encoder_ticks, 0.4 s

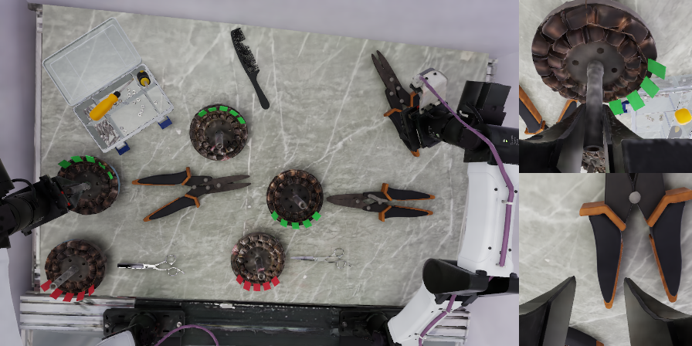R joints -4 147 141 -70 -10 -35, 521 -331 64, 25 16 -96, 53 -85 0, 46. L joints 23 111 93 -71 -4 -94, 353 430 114, 0 6 -100, 89 46 3, 16. Camera 477 96 804, -10 -8 -99, 5 -100 8
2004,3722,3654,1246,1936,1655,46,2310,3309,3108,1235,2003,974,16

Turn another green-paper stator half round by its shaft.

1996,3718,3639,1280,1913,1642,46,2289,3327,3187,1227,1998,1607,0
